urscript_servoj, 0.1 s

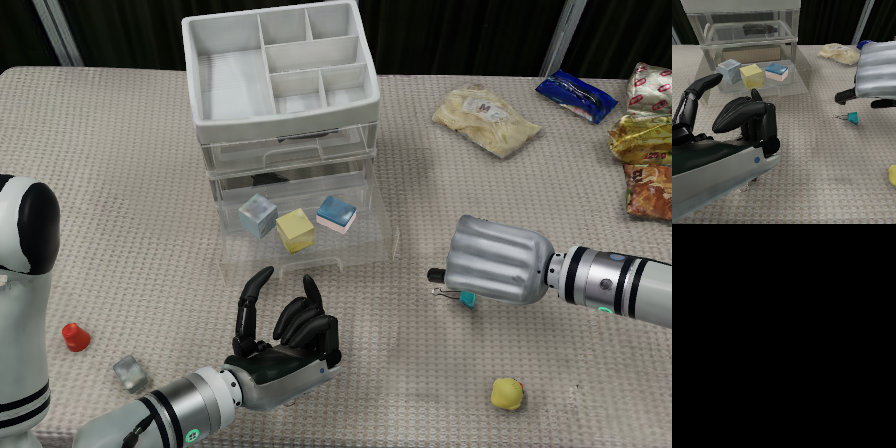R joints 47 -80 -5 -72 -116 52 -23, 393 -157 51, 14 -1 -99, 12 99 1, 51, tips -25 97 120, -41 138 139, -36 84 80, -50 86 65, -64 81 48. L joints -74 -111 33 -105 49 96 175, 337 63 129, 99 8 14, 15 -78 -61, 43, tips -3 94 122, 16 129 147, 18 85 84, 34 85 74, 52 85 66. Camera 2 -1 712, 57 2 -82, 5 -100 1
servoj([0.8270, -1.3997, -0.0813, -1.2515, -2.0176, 0.9136, -0.3999]) # right
rq_move(130) # right
set_thumb([-0.025, 0.097, 0.120]) # right
set_index([-0.041, 0.138, 0.139]) # right
set_middle([-0.036, 0.084, 0.080]) # right
set_ring([-0.050, 0.086, 0.065]) # right
set_little([-0.064, 0.081, 0.048]) # right
servoj([-1.2874, -1.9411, 0.5673, -1.8407, 0.8628, 1.6780, 3.0595]) # left
rq_move(151) # left
set_thumb([-0.003, 0.094, 0.122]) # left
set_index([0.016, 0.129, 0.147]) # left
set_middle([0.018, 0.085, 0.084]) # left
set_ring([0.034, 0.085, 0.074]) # left
set_little([0.052, 0.085, 0.066]) # left

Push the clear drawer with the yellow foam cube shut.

rq_move(121) # right
set_thumb([-0.025, 0.097, 0.119]) # right
set_index([-0.041, 0.137, 0.139]) # right
rq_move(128) # left
